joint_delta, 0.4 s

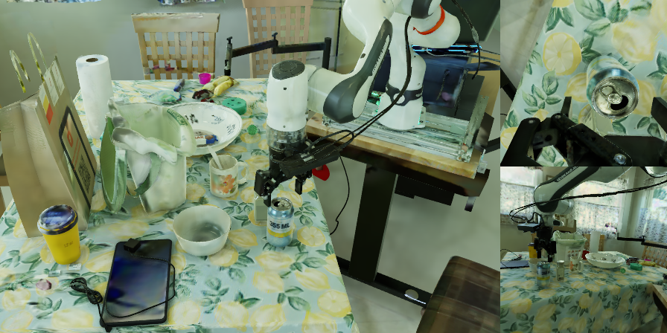R joints 1 44 -12 -81 10 123 106, 711 -111 133, -3 1 -100, 87 -50 -3, 87. Camera 1551 262 830, -73 -41 -55, -49 87 1

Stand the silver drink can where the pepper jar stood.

R498520503491506544495501
